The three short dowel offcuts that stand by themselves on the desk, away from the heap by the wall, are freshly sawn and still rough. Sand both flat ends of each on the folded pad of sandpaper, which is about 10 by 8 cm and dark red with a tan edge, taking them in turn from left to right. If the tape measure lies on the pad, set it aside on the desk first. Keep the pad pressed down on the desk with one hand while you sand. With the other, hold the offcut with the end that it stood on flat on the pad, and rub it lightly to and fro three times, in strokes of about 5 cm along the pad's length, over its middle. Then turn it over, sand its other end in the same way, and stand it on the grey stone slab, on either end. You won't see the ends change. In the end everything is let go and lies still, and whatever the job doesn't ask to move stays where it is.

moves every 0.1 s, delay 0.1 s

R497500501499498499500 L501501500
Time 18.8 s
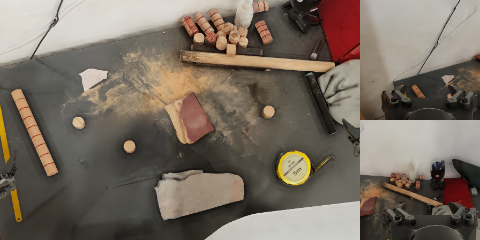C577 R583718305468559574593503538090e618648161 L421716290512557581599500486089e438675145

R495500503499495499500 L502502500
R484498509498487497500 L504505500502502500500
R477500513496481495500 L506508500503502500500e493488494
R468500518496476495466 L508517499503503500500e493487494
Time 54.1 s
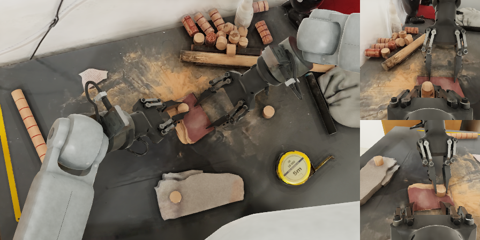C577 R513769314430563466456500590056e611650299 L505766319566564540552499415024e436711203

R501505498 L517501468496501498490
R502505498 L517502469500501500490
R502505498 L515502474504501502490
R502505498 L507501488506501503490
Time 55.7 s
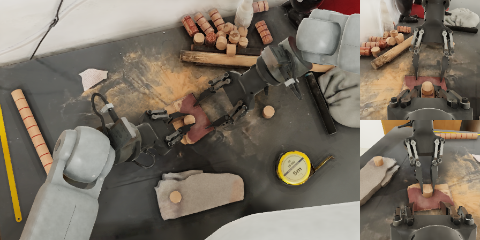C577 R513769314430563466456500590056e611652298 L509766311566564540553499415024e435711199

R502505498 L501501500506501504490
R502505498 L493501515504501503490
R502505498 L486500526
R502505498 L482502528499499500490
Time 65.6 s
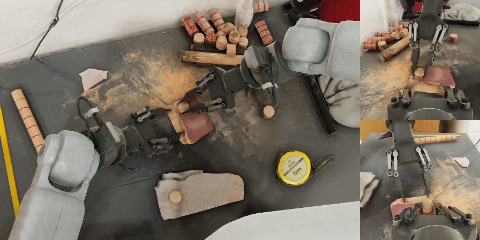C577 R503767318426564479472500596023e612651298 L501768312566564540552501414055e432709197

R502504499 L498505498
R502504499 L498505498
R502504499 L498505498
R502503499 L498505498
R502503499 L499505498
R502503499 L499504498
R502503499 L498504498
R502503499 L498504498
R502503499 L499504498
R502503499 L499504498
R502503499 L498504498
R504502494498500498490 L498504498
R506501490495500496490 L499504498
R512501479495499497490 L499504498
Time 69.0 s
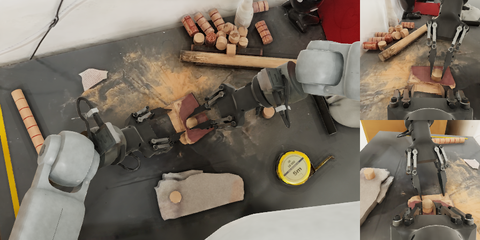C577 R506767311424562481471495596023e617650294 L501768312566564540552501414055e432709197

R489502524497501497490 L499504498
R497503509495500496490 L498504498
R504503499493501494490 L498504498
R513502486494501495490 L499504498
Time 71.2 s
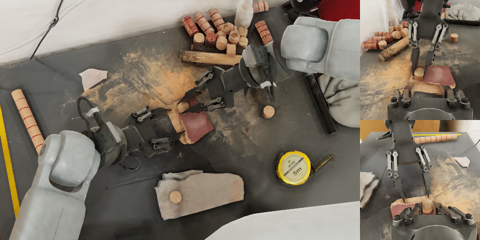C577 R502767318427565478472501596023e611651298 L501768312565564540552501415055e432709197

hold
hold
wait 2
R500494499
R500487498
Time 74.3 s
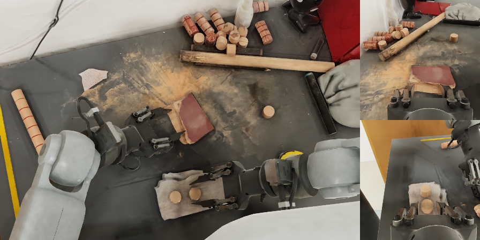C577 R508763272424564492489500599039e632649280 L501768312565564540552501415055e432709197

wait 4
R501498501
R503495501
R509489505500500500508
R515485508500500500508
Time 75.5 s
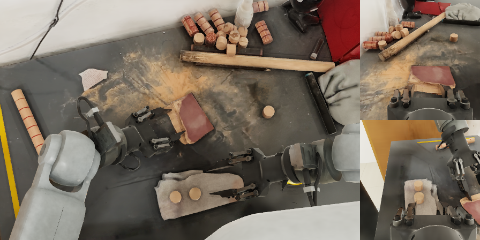C577 R518757279423563491489501599047e639642272 L501768312565564540552501415055e432709197

R556500555501505499500
R556499554501505499500
R556499554501504499500
R556499552501504498500
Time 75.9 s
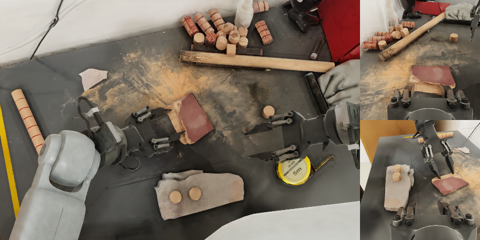C577 R539757298422563494494501600047e643637266 L501768312565564540552501415055e432709197

R548500545501504498500
R540500538501503499500
R523504523
R509507514
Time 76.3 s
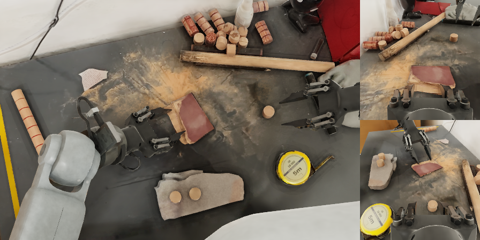C577 R556758314423564498498501600047e643636266 L501768312565564540552501415055e432709197

R499504503
hold
hold
hold
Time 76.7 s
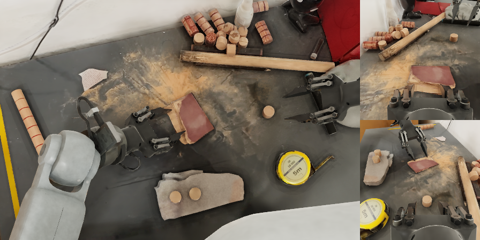C577 R557759316423564498498500600047e642637268 L501768312565564540552501415055e432709197

R492506501
R485514501
R481518500
R482518499
R486513499
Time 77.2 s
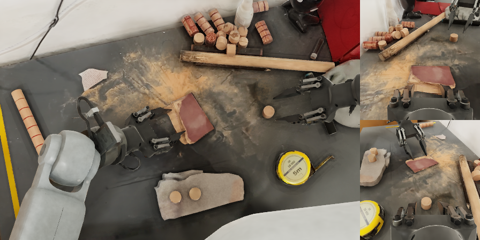C577 R552764317423564498498500600047e640640272 L501768312565564540552501415055e432709197

R490509499
R494505500500500500463
R497503500500500500463
R499501501500500500473
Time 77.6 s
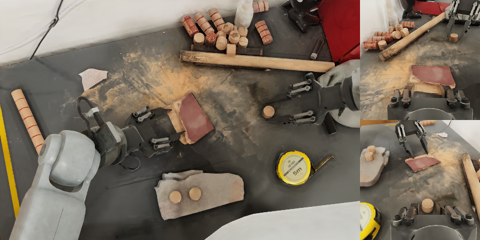C577 R548767316423564498498500600030e637642275 L501768312565564540552501415055e432709197

R500500501500501499488
R500500501500501499488
R500500500500500500488
hold
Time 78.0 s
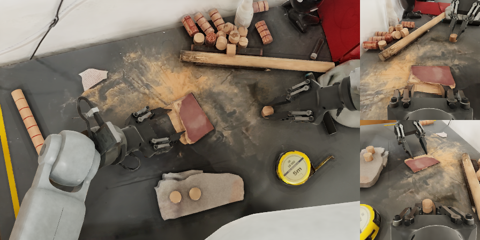C577 R548767316423564498498500600023e637642275 L501768312565564540552501415055e432709197

hold
hold
hold
R500497499
R500494499
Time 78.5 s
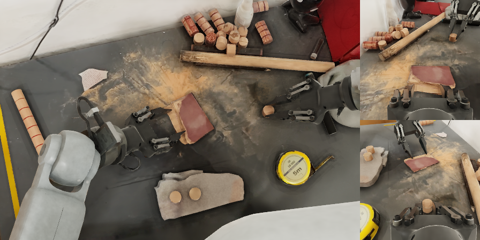C577 R548767316423564498498500600023e637642275 L501768312565564540552501415055e432709197

R491488502500499500490
R483484503500497501490
R463486505501494502490
R449493508501492502490
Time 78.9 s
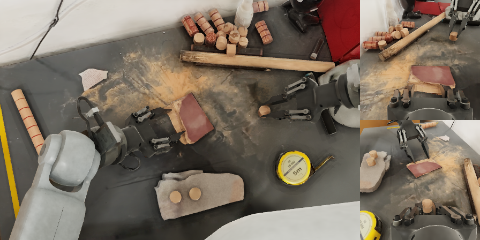C577 R544764316424564495495501600023e636641277 L501768312565564540552501415055e432709197

R432495506501489502490
R426497506501488501490
R429497504500489500490
R435498504500490500490
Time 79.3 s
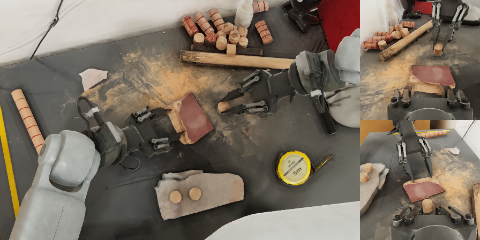C577 R520763318424564486482501598023e625645289 L501768312565564540552501415055e432709197

R453504503501492500490
R466510502501494500490
R484513500 L500501500
R493510500 L499502499
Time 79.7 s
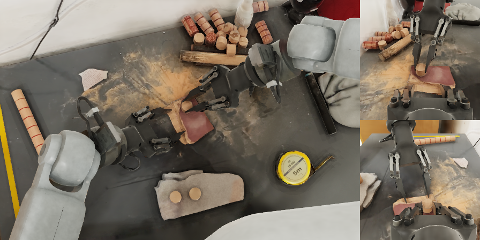C577 R504765318426564479472500596023e613649298 L501768312565564540552501415055e432709197

R499507500 L499503499
R501507500 L499504499
R501505500 L499504499
R501504500 L499503499
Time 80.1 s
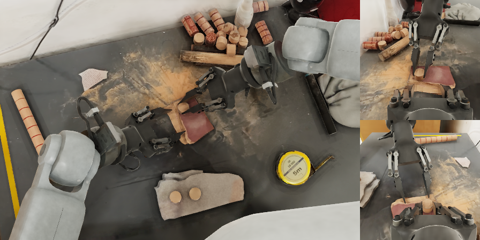C577 R503767318426564478472500596023e611651299 L501768312565564540552501414055e432709197

R501504500 L498503499
R501504500 L498503499
R501504500 L499503499
R501504500 L499503499
R501504500 L498503499
R501504500 L498503499
R501504500 L499503499
R501504500 L499503499
R501504500 L498503499
R501504500 L498503499
R501504500 L499503499
R504502495498501498490 L499504499
R506501490495501496490 L499504499
R512501480495500497490 L499504499
R517502470497499498490 L498504499
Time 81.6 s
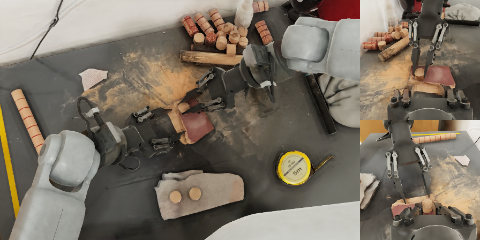C577 R503767317427565477473504596023e612650298 L501768312566564540552501414055e432709197

R517503474501500500490 L498504499
R514502479504500502490 L498504499
R506501493506500503490 L498504499
R499500505507500504490 L498504499
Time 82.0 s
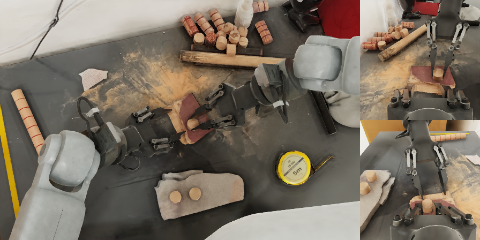C577 R508767309426564479472500596023e617649295 L501768312566564540552501414055e432709197

R491500519505500503490 L498504499
R487501527 L498504499
R486501529500501499490 L498504499
R489502523498501498490 L498504499
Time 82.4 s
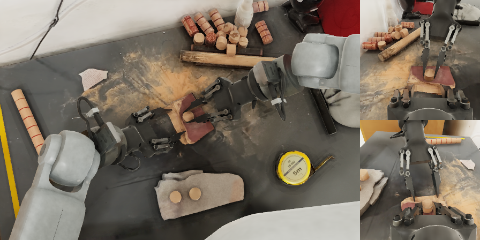C577 R504767314425563481472495596023e615650296 L501768312566564540552501414055e432709197

R498503507494500496490 L498504499
R505504498492501494490 L498504499
R512503486495501496490 L498504499
R518503475497500498490 L498504499
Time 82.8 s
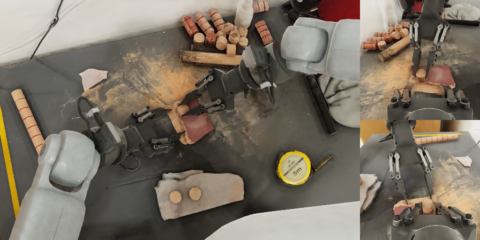C577 R503767316427565477473504596023e612650298 L501768312566564540552501414055e432709197

R518503473501500500490 L498504499
R515502479504500502490 L498504499
R507501491506500503490 L498504499
R500500505507500504490 L498504499
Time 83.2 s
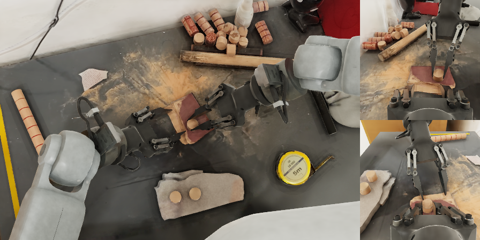C577 R508767309426564478472500596023e617649295 L501768312566564540552501414055e432709197

R492500519505500503490 L498504499
R487501528 L498504499
R486502529500501499490 L498504499
R489502523498501497490 L498504499
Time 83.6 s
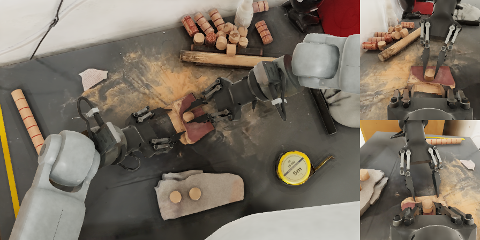C577 R504767314424562481472495596023e615650296 L502768312566564540552501414055e432709197

R498503508494501496490 L498504499
R504503498492501495490 L498504499
R512503485494500496490 L498504499
R517503475497500497490 L498504499
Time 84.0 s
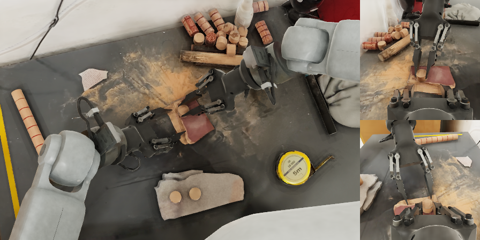C577 R503767316427564476472504596023e612650298 L502768312566564540552501414055e432709197

R518503474501500500490 L498504499
R516502478504500502490 L498504499
R507501493507500503490 L498504499
R499500505508500504490 L498504499
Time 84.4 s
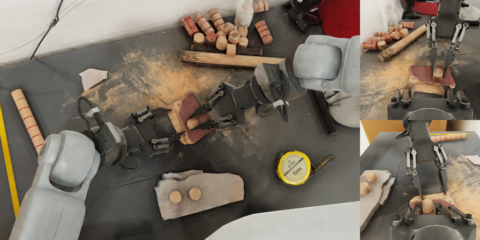C577 R508767309426564478472500596023e617649295 L502768312566564540552501414055e432709197

R491500519505501503490 L498504499
R487501527 L498504499
R487502528499501499490 L498504499
R489502523497500498490 L498504499
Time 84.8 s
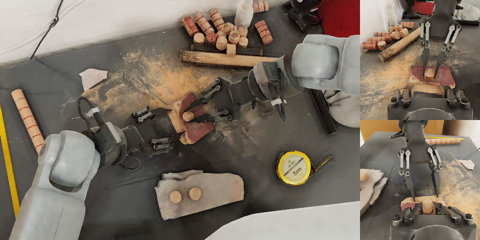C577 R504767314424563481472495596023e615650296 L502768312566564540552501414055e432709197

R494500514497500497490 L499500500
R498498510498501497490 L500497501
R501492505 L500491500
R501487503499501501490 L500486501501500499500
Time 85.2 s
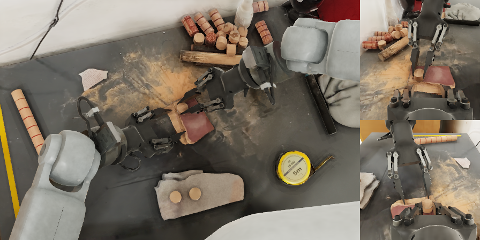C577 R502766318427564479472500596023e612650299 L501768311565565540552500415055e432709197

R500466500493503505490 L498466503507502494514
R501450499487506508490 L495447505512503489514
R503437501484508511490 L491434506517503486510
R505432499481509513490 L492429505520504484500
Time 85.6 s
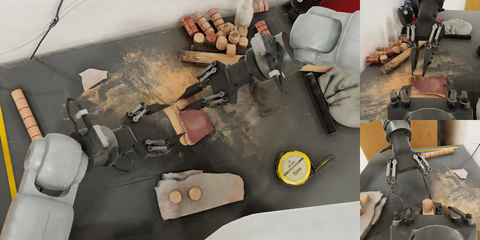C577 R502752316421555474476512596023e616646296 L501755311573554542549503413068e430707193

R505431499480509513490 L491429504520504483500
R505432499481509513490 L490430504520503483500
R505432498481508514490 L492431502520502483500
R506432497480508514490 L493432501520502483500
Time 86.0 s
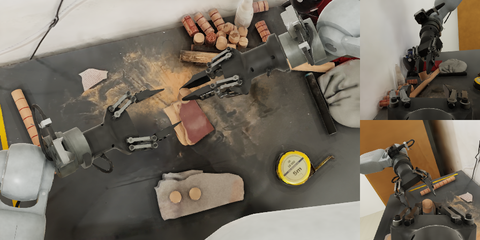C577 R503724314410531471483537591023e626642289 L499728311585522548545516412069e428705187

R505433498480508513490 L494431500521502483500
R505432497480508514490 L494430500521502484500
R505431496481508514490 L495431499521502484500
R506432495480508514490 L497429499521502483500
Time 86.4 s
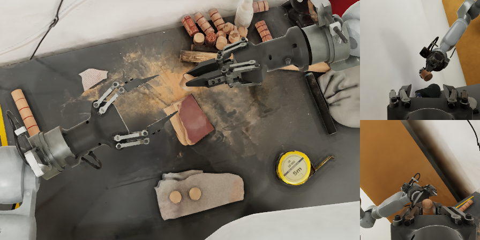C577 R504697313403505475483560578023e633640281 L498702309589489545546530416069e430705186

R506430495480507514490 L498428498521502483500
R506431495480507514490 L498428497522501484500
R506430496481506514490 L501427496522501484500e522513522
R506431496480506514490 L504425494522502484500e525514527
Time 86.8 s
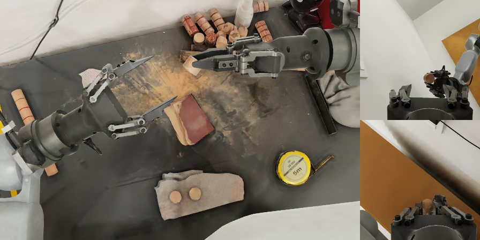C577 R506669311403481487477578558023e641637271 L497675307584458534551542425069e435709192

R506433496481506513490 L507427495520501485500
R506437495482505512490 L510432496518501487500
R505455496489504508490 L510452497512501492500
R503473497494502505490 L508470500506500496500
